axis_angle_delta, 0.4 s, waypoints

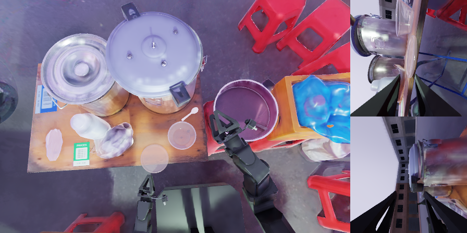R 511 -12 388, 89 46 4, 0 8 -100, 58. L 308 272 17, 98 -19 -9, -11 -12 -99, 31. Camera 358 131 1068, 23 -1 -97, -8 -100 -1

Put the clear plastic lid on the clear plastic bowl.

right position: 0.1 -0.1 0.0; rotation: -0.39 0.70 0.60 0.8
left position: 0.8 -0.5 -1.6; rotation: 0.77 -0.63 -0.14 8.9; gripper: 3.2
